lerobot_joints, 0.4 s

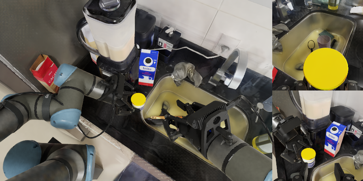R joints -39 -72 -142 -2 100 -7, 359 7 451, 38 74 -55, 89 -45 0, 50. L joints -59 -72 -154 -45 41 93, 375 136 279, 37 -68 -64, -88 -47 0, 52. Camera 146 -5 939, 37 24 -89, 55 -84 0
{"right_j1.pos": -38.7, "right_j2.pos": -71.6, "right_j3.pos": -141.7, "right_j4.pos": -2.2, "right_j5.pos": 100.2, "right_j6.pos": -7.0, "right_grip.pos": 57, "left_j1.pos": -59.1, "left_j2.pos": -72.4, "left_j3.pos": -154.0, "left_j4.pos": -45.3, "left_j5.pos": 40.7, "left_j6.pos": 93.1, "left_grip.pos": 60}

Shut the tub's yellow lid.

{"right_j1.pos": -38.7, "right_j2.pos": -71.6, "right_j3.pos": -141.7, "right_j4.pos": -2.2, "right_j5.pos": 100.2, "right_j6.pos": -7.0, "right_grip.pos": 58, "left_j1.pos": -45.7, "left_j2.pos": -70.8, "left_j3.pos": -157.2, "left_j4.pos": -58.6, "left_j5.pos": 43.2, "left_j6.pos": 112.9, "left_grip.pos": 13}
